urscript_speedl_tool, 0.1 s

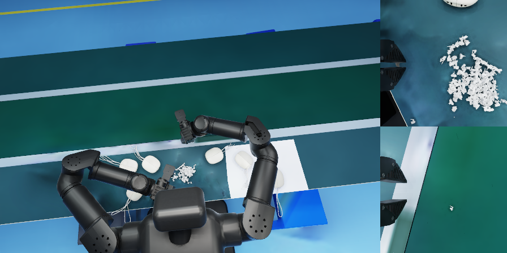R -33 1207 403, -4 99 12, 94 0 35, 28. L -134 1216 109, 0 100 -1, 94 0 -35, 8. Camera 1270, -2 93 37, 100 2 0

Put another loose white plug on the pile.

speedl(in_tool([0.132, 0.053, 0.046, -0.02, 0.17, -0.05]), a=5) # right
rq_move(188) # right
speedl(in_tool([0.136, 0.051, -0.003, 0.00, -0.01, -0.11]), a=5) # left
rq_move(255) # left
